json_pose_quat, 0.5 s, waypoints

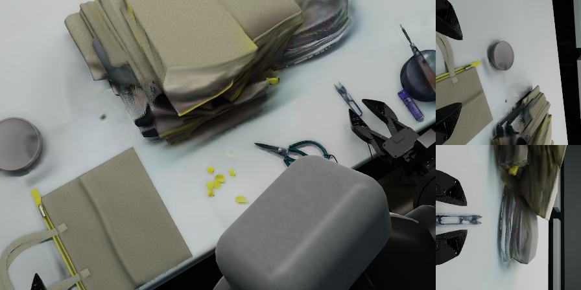R 228 -374 32, 93 8 -37, 9 -100 0, 37. L 270 439 213, 75 -33 -58, -39 -92 2, 92. Camera 160 56 1106, 14 -8 -99, -50 -87 0
{"right": {"position": [0.228, -0.374, 0.032], "rotation": [0.024, -0.826, -0.035, -0.563], "gripper": 0.037}, "left": {"position": [0.270, 0.439, 0.213], "rotation": [0.101, 0.872, -0.171, 0.448], "gripper": 0.092}}

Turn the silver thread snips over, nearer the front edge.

{"right": {"position": [0.230, -0.378, 0.010], "rotation": [0.024, -0.826, -0.036, -0.563], "gripper": 0.032}}
